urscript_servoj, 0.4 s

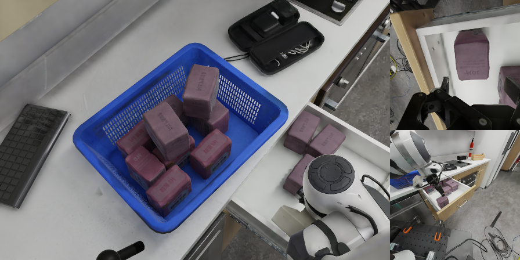R joints -18 -2 11 -158 -38 158 74, 394 -59 -12, 7 -24 -97, 72 68 -12, 81. Camera 146 204 851, 49 5 -87, 3 -100 -4
servoj([-0.3144, -0.0401, 0.1950, -2.7652, -0.6594, 2.7639, 1.2901])
rq_move(0)

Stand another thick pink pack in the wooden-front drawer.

servoj([-0.3701, 0.2379, 0.1894, -2.4000, -0.0902, 2.3776, 0.5489])
rq_move(1)
